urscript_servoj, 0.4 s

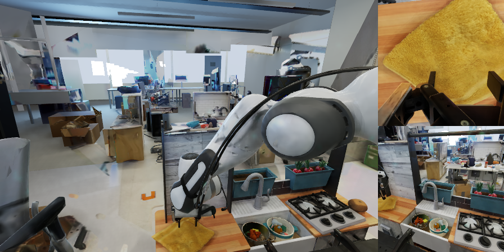R joints 40 62 -6 -88 8 154 32, 569 385 77, 6 2 -100, 3 100 3, 70. Camera -41 463 711, 95 -13 -28, -14 -99 0
servoj([0.6942, 1.0824, -0.1039, -1.5445, 0.1451, 2.6800, 0.5540])
rq_move(57)

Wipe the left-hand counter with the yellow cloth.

servoj([0.6963, 1.1478, -0.0974, -1.4566, 0.1220, 2.6596, 0.5352])
rq_move(58)
